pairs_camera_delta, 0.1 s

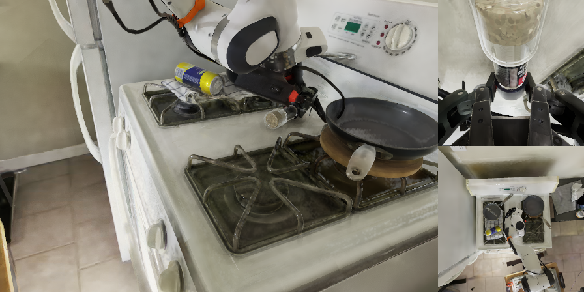R 190 -93 754, 34 56 76, -69 -40 60, 41. Camera 338, 3 -85 -53

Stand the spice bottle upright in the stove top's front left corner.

position x=-2 y=-2 z=-3 grip=-41
